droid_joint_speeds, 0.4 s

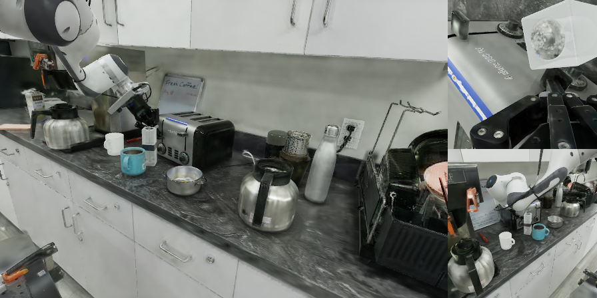R joints 24 41 18 -80 -53 102 29, 644 288 122, 30 -60 -74, -37 65 -67, 0. Camera 121 -472 396, 74 57 -34, 63 -77 9

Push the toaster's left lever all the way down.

[0.00, 0.02, -0.01, -0.01, -0.01, 0.02, 0.01, 0.99]
